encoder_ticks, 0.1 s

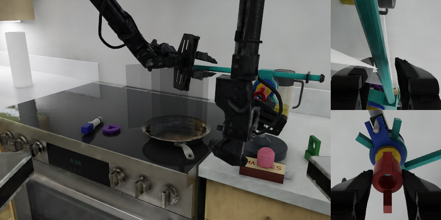R joints 40 45 43 66 -91 -161, 389 -220 195, 90 -44 0, 42 84 34, 33. L joints -32 45 -6 43 -36 -120, 530 -126 238, 56 -80 -21, 11 -18 98, 24. Camera -290 7 397, 94 0 -33, 0 -100 0
2502,2564,2537,2795,1017,217,33,1685,2564,1980,2539,1640,685,24

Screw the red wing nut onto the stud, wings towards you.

2502,2564,2537,2796,1014,217,19,1685,2564,1980,2539,1640,685,24
